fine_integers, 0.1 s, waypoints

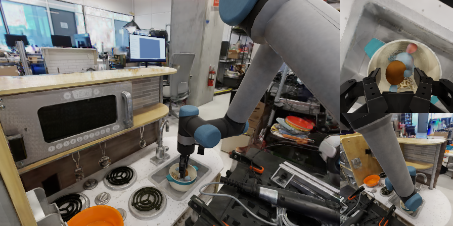R 574 -110 60, 0 -1 -100, -45 89 -1, 58. Camera 234 393 572, 61 -70 -37, -74 -67 5
57395,-11016,6008,7240,-30499,193,5763

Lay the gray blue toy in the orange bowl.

57373,-10976,6038,7196,-30529,212,1767
